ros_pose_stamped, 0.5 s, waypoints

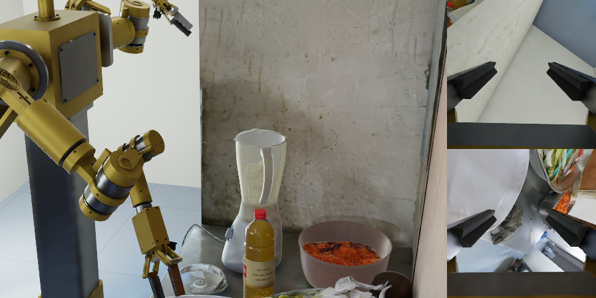R 413 -391 159, 43 -46 -78, 62 -48 62, 91. L 196 549 608, 76 -1 -65, -31 87 -38, 91. Camera 857 -1698 1060, -22 91 -35, 97 24 0
right_pose: {position: {x: 0.4128, y: -0.3906, z: 0.1586}, orientation: {x: 0.854, y: 0.399, z: 0.103, w: 0.317}}
right_gripper: {position: 0.0910}
left_pose: {position: {x: 0.1961, y: 0.5489, z: 0.6080}, orientation: {x: -0.226, y: 0.881, z: -0.111, w: 0.401}}
left_gripper: {position: 0.0910}

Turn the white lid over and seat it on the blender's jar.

right_pose: {position: {x: 0.3950, y: -0.2589, z: 0.1414}, orientation: {x: 0.668, y: 0.612, z: 0.266, w: 0.329}}
left_pose: {position: {x: 0.1967, y: 0.5505, z: 0.6095}, orientation: {x: -0.226, y: 0.881, z: -0.110, w: 0.400}}
